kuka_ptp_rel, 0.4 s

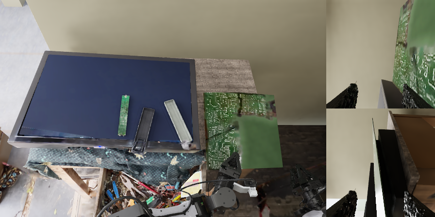R joints -68 133 41 87 -80 84, 291 -576 58, 98 21 -3, -3 -3 -100, 48. L joints -74 150 112 38 -46 83, 303 -300 156, 88 -48 0, -6 -11 -99, 47. Camera 17 6 969, 52 -6 -85, -2 -100 5

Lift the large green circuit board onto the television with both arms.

R: PTP_REL {A1 0.00, A2 -0.09, A3 -0.20, A4 -0.01, A5 0.10, A6 -0.04}
R: GRIP(47.7)
L: PTP_REL {A1 -2.29, A2 13.96, A3 6.65, A4 8.80, A5 1.24, A6 7.74}
L: GRIP(46.2)
